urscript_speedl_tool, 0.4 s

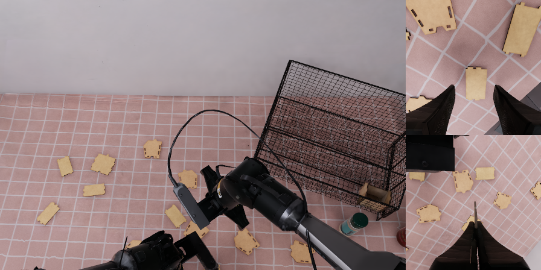R 33 776 243, -18 97 15, -57 -23 79, 2. L -71 907 121, -1 100 0, 54 0 -84, 50. Camera 939, 0 88 47, 100 -1 0

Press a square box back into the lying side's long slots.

speedl(in_tool([0.000, 0.000, 0.000, 0.00, 0.00, 0.00]), a=5) # right
rq_move(255) # right
speedl(in_tool([0.002, 0.007, 0.015, 0.01, 0.00, 0.01]), a=5) # left
rq_move(129) # left
